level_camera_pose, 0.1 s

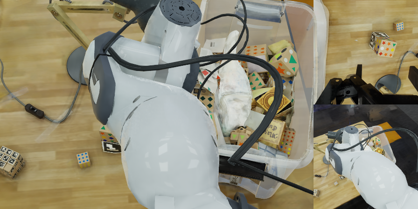R -34 945 543, -21 97 8, -98 -21 -1, 75. Camera 1237, 0 87 49, 100 0 0
R492736386479597508402479499075

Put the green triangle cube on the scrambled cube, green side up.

R498728383481598499410483461075
